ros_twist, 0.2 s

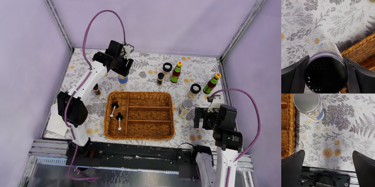R 160 -307 202, 70 7 -71, 9 -100 0, 84. L 419 125 211, 54 -30 -79, -48 -88 1, 58. Camera -156 2 990, 49 2 -87, 6 -100 2

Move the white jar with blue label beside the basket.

right_twist: {linear: {x: 0.000, y: 0.000, z: 0.000}, angular: {x: 0.00, y: 0.00, z: 0.00}}
right_gripper: {position: 0.085}
left_twist: {linear: {x: -0.057, y: -0.109, z: 0.058}, angular: {x: 0.00, y: 0.00, z: -0.08}}
left_gripper: {position: 0.018}
